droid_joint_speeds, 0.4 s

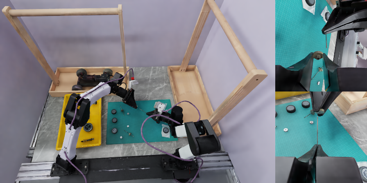R joints 6 85 12 57 -54 -20, 279 -144 88, 48 86 -15, 88 -47 11, 1. L joints -32 132 105 -39 63 2, 328 -65 110, -30 -86 -41, -57 -18 80, 19. Camera -156 -49 972, 57 -3 -82, -5 -100 1

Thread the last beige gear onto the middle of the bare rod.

[0.00, 0.00, 0.00, 0.00, 0.00, 0.00, 1.00, 0.00, 0.00, -0.01, 0.00, 0.00, 0.00, 0.85]
